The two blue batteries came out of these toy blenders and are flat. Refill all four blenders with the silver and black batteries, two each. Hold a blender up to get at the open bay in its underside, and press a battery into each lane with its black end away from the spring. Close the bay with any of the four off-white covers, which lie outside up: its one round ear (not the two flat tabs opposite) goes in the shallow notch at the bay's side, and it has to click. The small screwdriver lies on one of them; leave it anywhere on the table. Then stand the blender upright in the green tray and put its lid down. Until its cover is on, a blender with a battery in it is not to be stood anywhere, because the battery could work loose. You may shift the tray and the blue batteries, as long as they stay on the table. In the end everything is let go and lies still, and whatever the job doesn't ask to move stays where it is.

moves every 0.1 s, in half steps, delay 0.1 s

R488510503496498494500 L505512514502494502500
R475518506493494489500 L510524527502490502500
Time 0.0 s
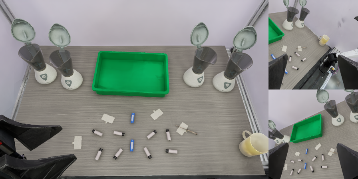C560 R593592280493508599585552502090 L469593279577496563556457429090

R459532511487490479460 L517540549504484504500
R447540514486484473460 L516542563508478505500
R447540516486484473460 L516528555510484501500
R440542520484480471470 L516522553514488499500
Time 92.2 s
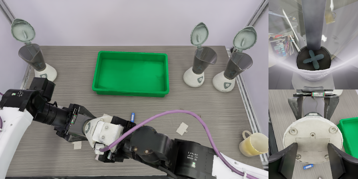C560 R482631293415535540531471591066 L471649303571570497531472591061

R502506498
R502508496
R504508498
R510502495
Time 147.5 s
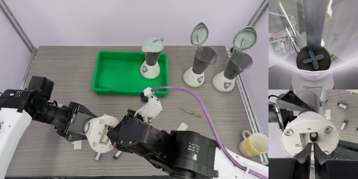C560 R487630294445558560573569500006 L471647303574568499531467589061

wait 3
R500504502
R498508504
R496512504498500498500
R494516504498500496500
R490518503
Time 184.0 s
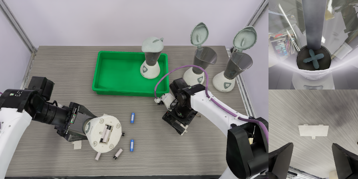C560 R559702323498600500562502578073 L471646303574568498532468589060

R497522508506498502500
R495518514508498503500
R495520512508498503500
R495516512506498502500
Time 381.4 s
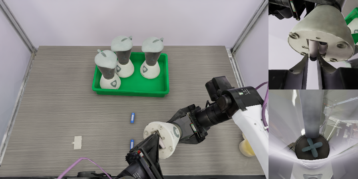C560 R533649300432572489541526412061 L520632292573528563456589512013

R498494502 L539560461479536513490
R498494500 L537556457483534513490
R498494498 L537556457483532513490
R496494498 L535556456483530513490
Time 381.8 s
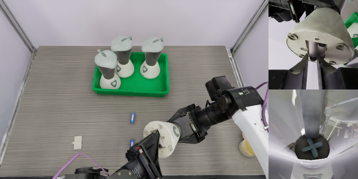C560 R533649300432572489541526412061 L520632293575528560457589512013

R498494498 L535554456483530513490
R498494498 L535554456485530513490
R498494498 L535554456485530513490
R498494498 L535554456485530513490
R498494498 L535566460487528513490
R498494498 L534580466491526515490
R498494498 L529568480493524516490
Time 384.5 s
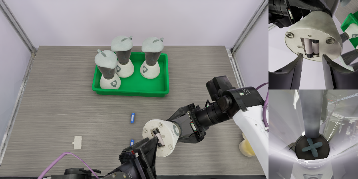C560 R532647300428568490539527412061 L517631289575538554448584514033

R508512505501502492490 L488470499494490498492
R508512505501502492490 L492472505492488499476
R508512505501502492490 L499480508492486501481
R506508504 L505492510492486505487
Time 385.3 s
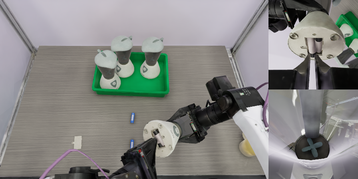C560 R533648300431571490540527412061 L518632288570548553440580506006

L505486514498490494500
L507484515501490492500
L505482516501492490500
L503478516501492490500
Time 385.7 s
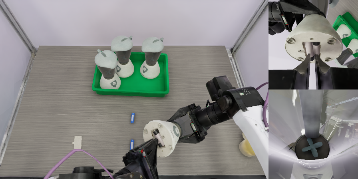C560 R533648300431571490540527412061 L519633288569550553439579506006

L503476514501492490500
L503476510501492490500
L503476510501494488500
L503474508501494488500
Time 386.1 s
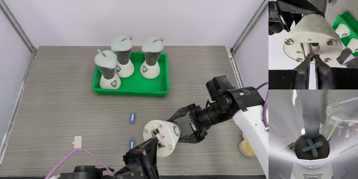C560 R533648300431571490539526412061 L519634289568550554438578505006

L501472508501494488500
L501472508501494488500
L501476508501494490500
L499484508503494492500
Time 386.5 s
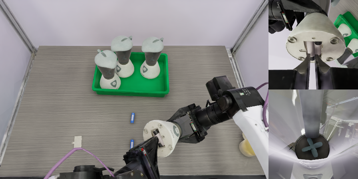C560 R533648300431571490539526412061 L519631290569548554441581504006

L500494506
hold
hold
L498506500
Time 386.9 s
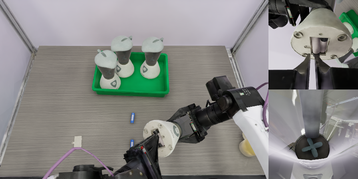C560 R533648300431571490539526412061 L519629290569545556443582504006

L498508498
L500508498
L500508498
L500508498
L500508498
L500508498
L500508498
L500508498
L500508498
L500506498
hold
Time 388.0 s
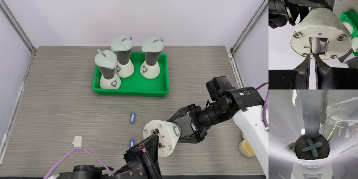C560 R533648300431571490539526412061 L519630290569545557443582504006

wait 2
L500504500500500502500
L502508500500500504500
L504512500
L504514500500500506500
L506514500
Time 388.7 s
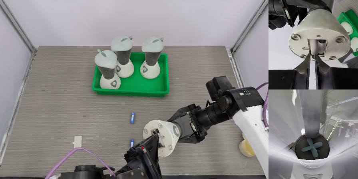C560 R533648300431571490539526412061 L520631291568546557442581504006

L506514500500500506500
L506516500500500506500
L510518501498502506500
L514522501497502508500
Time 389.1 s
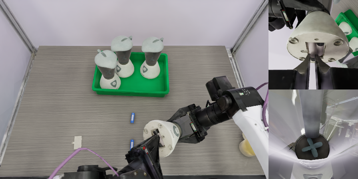C560 R533649300431571490539526412061 L520632291567547557441581504006

L518526499497502510500
R498496500 L516522497497504508500
R496494500 L516522497497504508500
R494490498 L518522495495504508500
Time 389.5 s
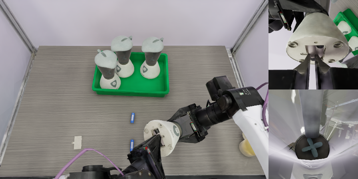C560 R534649301432573491539526412061 L521634291566548558439579503006

R494490498 L521524493495506510500
R494490496 L521526493495506510500
R494490496 L517520493495506508500
R494490494498498506490 L517518491495506508500
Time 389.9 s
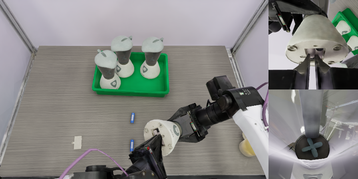C560 R534650301432573492539526412061 L522635292564548559438579503006

R494490494498498506490 L517518491493508508500
R494490494498498506490 L517518491493508508500
R493488491498496506490 L515518491493508508500
R493488491498496506490 L517518489494508506500
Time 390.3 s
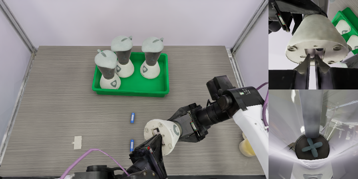C560 R534650301432573491539526412061 L522635292564548560438578503006

R493488491498496506490 L517518489494508506500
R493488491498498506490 L515518489494508506500
R493488491498498506490 L515518489494508506500
R493488491500498506490 L515518489494508506500
R493488491500498506490 L503508480494508506500
R493488491500498506490 L490498473494508506500
R495488492 L471486462494508506500
R494488494 L453474455494508506500
R500494498 L441468460494502506500
R508504507504502494490 L436464471494496502500
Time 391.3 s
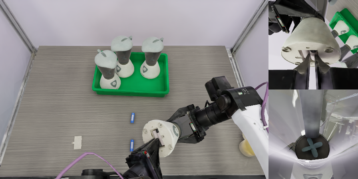C560 R532647299428568487539525411061 L519634287565551557436577504006

R511510511507502490490 L425480505492476499540
R513516513507502486490 L418492532492462495540
R513518515507502486490 L416510552488454495540
R513518513507502488490 L418524558484454495529
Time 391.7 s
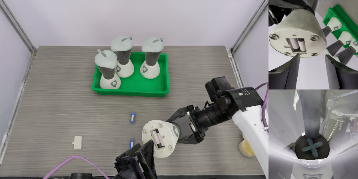C560 R532646299427567487539526412061 L510634288558553561436577494048

R511516513507502488490 L430526551486462495525
R509514511505502490490 L431540543482466499513
R507510509505502492490 L429546537478470498500
R504506506 L436540532478476498500
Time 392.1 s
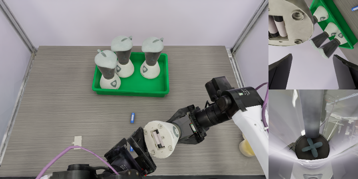C560 R533648299430571488540525412061 L501639296547557567440577476073

R502502504 L432548525472478498500
L435552517466480496500
L443548510470482498500
L437552506466482500500
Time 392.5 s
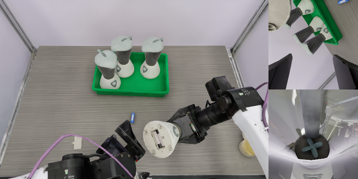C560 R533649300431572490540526412061 L491646302538565566446574459073

L436556499462482499500
L444550496468486500500
L434552493466482500500
L433554487462482499500
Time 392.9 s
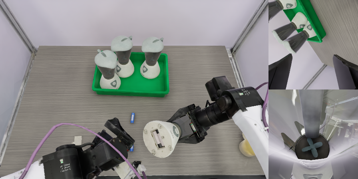C560 R533649300431572490540526412061 L483653304532573561451567445073

L443544486468484498500
L435546487466480500500
L433550481464480501500
L443544482468484502500
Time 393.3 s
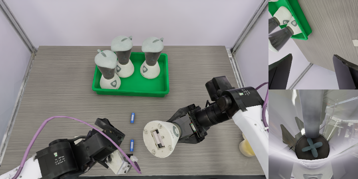C560 R533649300431572490540526412061 L475659304527580553458559431073

L433548483466480504500
L433550477464478503500
L445542478468482502500
L441546480466478504500
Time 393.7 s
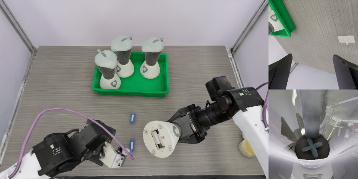C560 R533648300431572490540526412061 L464665305518587545468549419073

L443552480464478505500
L435568487457472507500
L432578491453468509500
L440582492454468505500
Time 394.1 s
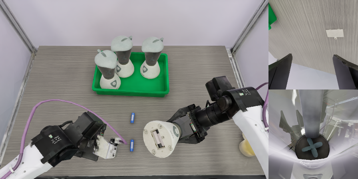C560 R533648300431572490540526412061 L455673306509593534481536409073

L448582492454470501500
L455582491456472497500
L464576493462476495500
L476562492469482492500
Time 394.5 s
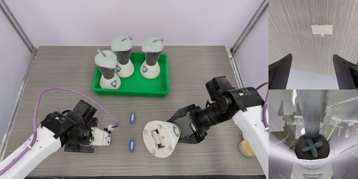C560 R533648300431572490540526412061 L445686307501599516498516401073

L488552493477488490500
L495542492483492491500
L497538490485496491500
L499534488486498493500
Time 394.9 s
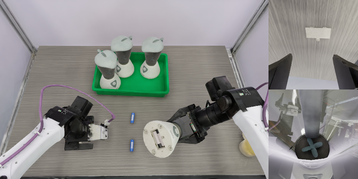C560 R533648300431572490540526412061 L442693308502600508507508401073

L499528488486498493500
L499524488488500493500
L499522488488500493500
L499520486488500495500
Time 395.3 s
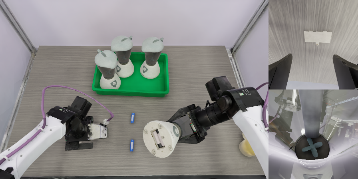C560 R533648300431571490540526412061 L441697308502600506510506401073

L499520486486500495500
L501516484488502495500
L501512484488502495500
L503506482490504493500
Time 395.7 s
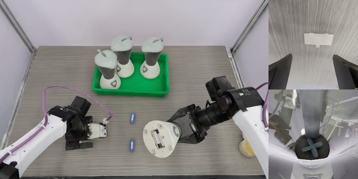C560 R533648300431571490540526412061 L441699309502600505512505401073

L503504482490504493500
L503504482490504495500
L503504482490504495500
L503502484490504495500
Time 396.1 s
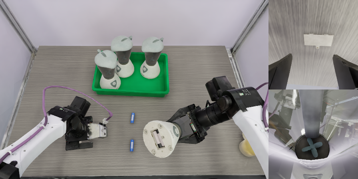C560 R533648300431571490540526412061 L441699309504600504511504401073

L501502486492504497500
L499502488494502500500
L499500490
L498500494
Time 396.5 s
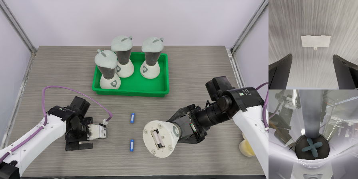C560 R533648300431571490540526412061 L441700307506600502510501401073

hold
hold
hold
hold
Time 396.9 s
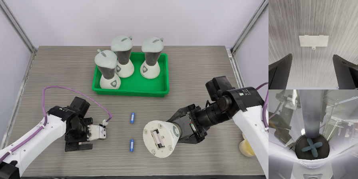C560 R533648300431571490540526412060 L441700307505600501510500400073

L502514500
L504526502
L506534504
L505524510
L509518517506498498500
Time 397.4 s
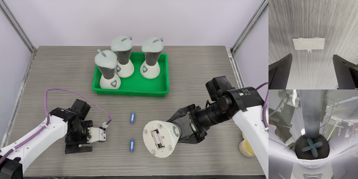C560 R533648300431571490540526412061 L441704305504600497510497401073

L509514519508498499500
L509518515506498498500
L507516513506498498500
L507510513506498498500
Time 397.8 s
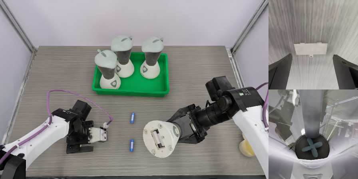C560 R533648300431571490540526412061 L441706305504600498510498401073

L507504513508498499500
L507502513506498498500
L505502510
L507500511
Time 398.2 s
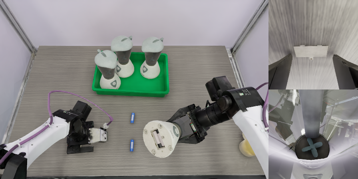C560 R533648300431571490540526412061 L441707306504600499510498401073

L505500510
L506506506
L502512504
L502512502
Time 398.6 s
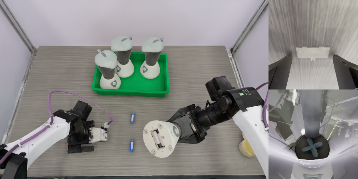C560 R533648300431571490540526412061 L442707307505600501510500401073

L500512500
L498508500
L498508500
L498508500
